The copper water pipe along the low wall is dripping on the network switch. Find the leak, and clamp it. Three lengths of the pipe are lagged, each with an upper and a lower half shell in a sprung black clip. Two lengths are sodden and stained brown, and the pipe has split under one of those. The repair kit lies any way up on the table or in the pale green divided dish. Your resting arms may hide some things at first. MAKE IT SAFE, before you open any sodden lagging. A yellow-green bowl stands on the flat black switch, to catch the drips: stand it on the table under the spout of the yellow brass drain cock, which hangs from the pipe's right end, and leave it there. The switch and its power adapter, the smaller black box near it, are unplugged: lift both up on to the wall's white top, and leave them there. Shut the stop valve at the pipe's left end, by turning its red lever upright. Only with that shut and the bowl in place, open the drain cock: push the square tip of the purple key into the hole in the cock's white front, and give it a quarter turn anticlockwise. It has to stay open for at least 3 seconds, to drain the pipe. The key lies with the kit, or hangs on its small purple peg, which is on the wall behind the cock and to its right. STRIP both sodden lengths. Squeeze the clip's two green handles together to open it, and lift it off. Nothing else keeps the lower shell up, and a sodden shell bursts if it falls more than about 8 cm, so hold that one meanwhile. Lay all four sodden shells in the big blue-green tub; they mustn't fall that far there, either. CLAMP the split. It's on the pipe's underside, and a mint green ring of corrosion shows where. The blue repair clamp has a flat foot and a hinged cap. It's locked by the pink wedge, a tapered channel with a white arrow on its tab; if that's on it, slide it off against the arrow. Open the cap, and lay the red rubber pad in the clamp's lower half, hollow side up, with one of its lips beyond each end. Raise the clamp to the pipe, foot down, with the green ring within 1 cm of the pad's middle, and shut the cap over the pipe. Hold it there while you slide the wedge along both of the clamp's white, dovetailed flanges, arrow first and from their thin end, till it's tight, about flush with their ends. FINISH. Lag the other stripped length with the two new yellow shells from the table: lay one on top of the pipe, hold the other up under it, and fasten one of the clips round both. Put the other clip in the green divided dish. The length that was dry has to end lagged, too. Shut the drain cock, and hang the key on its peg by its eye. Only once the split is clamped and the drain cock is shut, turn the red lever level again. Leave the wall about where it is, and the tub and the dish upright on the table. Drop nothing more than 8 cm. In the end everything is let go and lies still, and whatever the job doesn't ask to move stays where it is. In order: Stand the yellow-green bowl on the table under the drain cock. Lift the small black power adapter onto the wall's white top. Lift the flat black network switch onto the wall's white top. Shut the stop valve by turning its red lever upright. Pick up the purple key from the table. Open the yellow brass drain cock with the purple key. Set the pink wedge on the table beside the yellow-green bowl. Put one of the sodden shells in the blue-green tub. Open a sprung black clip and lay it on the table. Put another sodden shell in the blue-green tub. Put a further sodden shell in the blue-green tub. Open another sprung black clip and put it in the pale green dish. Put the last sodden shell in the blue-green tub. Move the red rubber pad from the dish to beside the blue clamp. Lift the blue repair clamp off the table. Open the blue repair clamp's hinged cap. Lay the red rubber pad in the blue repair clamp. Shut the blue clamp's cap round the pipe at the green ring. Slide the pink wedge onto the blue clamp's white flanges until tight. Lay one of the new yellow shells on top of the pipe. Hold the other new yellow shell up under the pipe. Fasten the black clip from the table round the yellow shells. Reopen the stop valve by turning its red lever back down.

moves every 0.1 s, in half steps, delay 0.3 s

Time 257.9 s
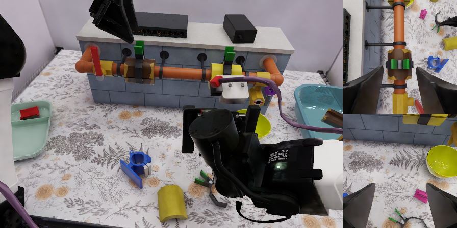C544 R523590339500523597600497500085 L484555374582557493493497400055

R375472547533508506500
R409474551529514505500
R420476558527516503500
R450496556518510496500
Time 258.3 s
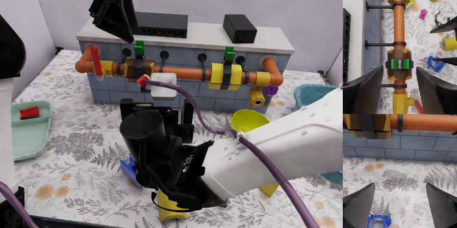C544 R495589348500507600600499500085 L484555374582557493493497400055

R480514551509504489500
R504516536502500486500
R503510524501498490500
R491512511501494490500
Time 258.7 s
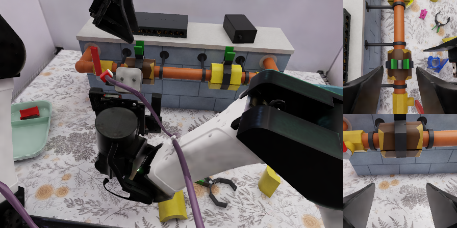C544 R483587355507495600600503493085 L484555374582557493493497400055

R484514504501492492500
R482514504499492492500
R482518504499492492500
R482518504499492492500
